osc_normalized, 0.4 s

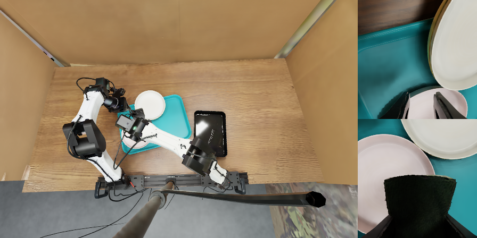R 264 136 132, 36 11 -93, 28 -96 -1, 40. L 393 245 89, 8 -37 -93, 4 -93 37, 20. Camera 23 -49 940, 33 0 -94, -3 -100 -2

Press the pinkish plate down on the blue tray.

[0.026, 0.085, -0.087, -0.003, -0.002, -0.001, 0.39, -0.167, 0.122, -0.042, 0.052, 0.069, -0.422, 0.56]
